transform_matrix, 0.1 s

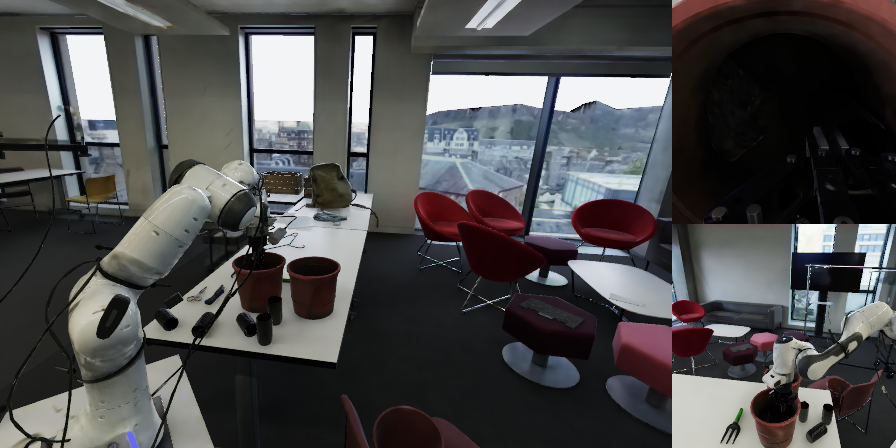R 503 450 164, 0 -1 -100, -65 -76 1, 6. Camera 38 -740 735, 56 78 -28, 82 -57 3
matrix: 0.758 -0.652 -0.001 0.503 -0.652 -0.758 -0.010 0.450 0.006 0.008 -1.000 0.164; gripper: 0.006

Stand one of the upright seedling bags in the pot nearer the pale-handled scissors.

matrix: 0.741 -0.672 -0.003 0.498 -0.672 -0.741 0.001 0.451 -0.003 0.001 -1.000 0.161; gripper: 0.002
